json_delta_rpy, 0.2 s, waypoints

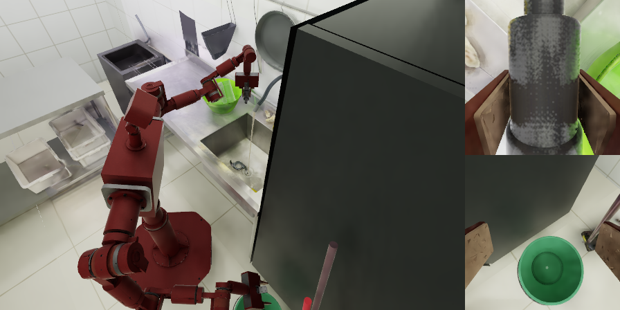R 571 -396 79, 69 1 -72, 4 -100 2, 74. L 553 662 412, 2 -6 -100, -99 14 -3, 38. Base. Camera 404 -631 1360, 3 64 -77, 100 -5 0

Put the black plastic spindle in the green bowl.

{"right": {"position": {"x": -0.1, "y": -0.3, "z": -0.1}, "rotation": {"roll": 0.0, "pitch": 0.0, "yaw": -0.1}}, "left": {"position": {"x": -20.2, "y": 34.2, "z": 25.3}, "grip": 0.34}, "base": {"forward": -0.8, "left": -0.1, "turn_left": 0.1}}
